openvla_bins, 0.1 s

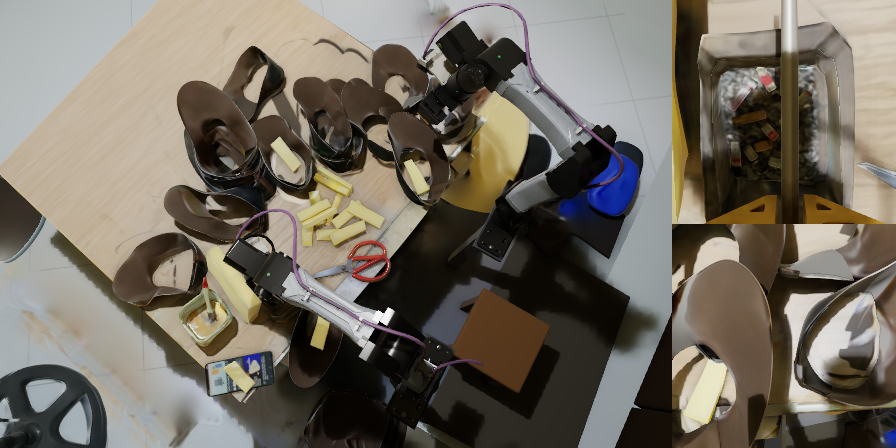R 239 -286 1147, -23 4 97, 69 -70 19, 92. L -143 122 1142, -13 11 98, 75 -63 18, 6. Camera 1251, 0 -26 -97

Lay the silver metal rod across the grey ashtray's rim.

128 128 128 128 128 128 254 128 130 135 128 129 133 0
